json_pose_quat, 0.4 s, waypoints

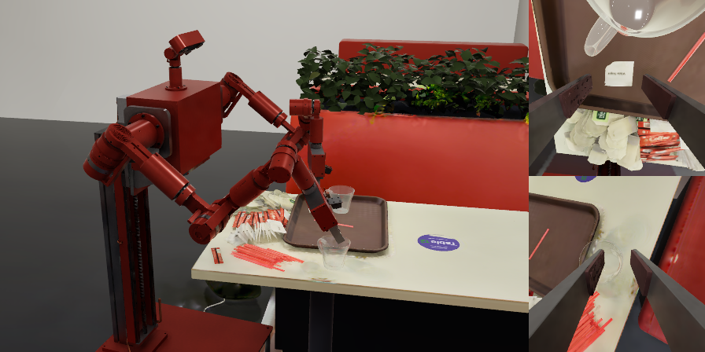R 579 -228 118, 35 40 -85, 49 -85 -20, 32. L 409 174 51, 1 -1 -100, 35 -94 1, 65. Camera 902 -1677 818, -32 88 -34, 94 34 0
{"right": {"position": [0.579, -0.228, 0.118], "rotation": [0.159, -0.934, -0.226, -0.226], "gripper": 0.032}, "left": {"position": [0.409, 0.174, 0.051], "rotation": [0.006, 0.984, 0.179, 0.006], "gripper": 0.065}}

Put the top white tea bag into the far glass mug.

{"left": {"position": [0.308, 0.139, 0.094], "rotation": [0.029, 0.995, 0.083, -0.050], "gripper": 0.063}}
